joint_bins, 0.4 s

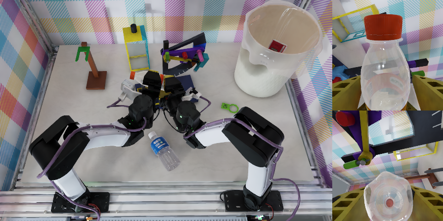R joints 48 106 44 68 25 103, 382 3 207, 92 37 8, -2 26 -97, 53. L joints -47 97 45 50 -41 -78, 389 51 220, 99 -10 -3, 1 -23 97, 71. Camera -166 -6 948, 50 1 -87, -1 -100 -1

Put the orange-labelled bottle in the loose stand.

128 128 128 128 129 128 126 128 128 128 128 128 129 134
